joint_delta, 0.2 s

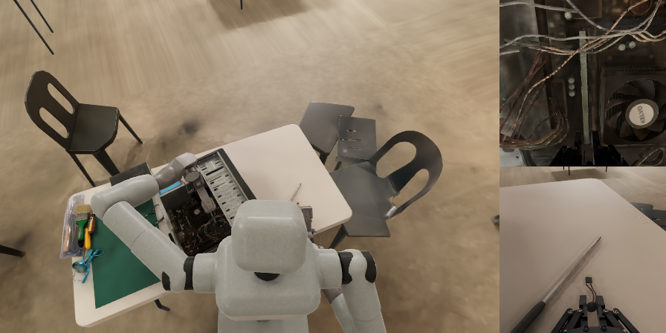R joints -41 18 -18 -122 8 11 -26, 336 -182 23, 90 0 -44, 0 -100 0, 11. L joints -102 49 128 -93 2 -22 -59, 396 252 44, -6 -4 -100, -46 89 0, 12. Camera -161 30 1217, 53 0 -85, -3 -100 -2

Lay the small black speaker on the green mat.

R541515494476501551528489 L477528494489490480494499
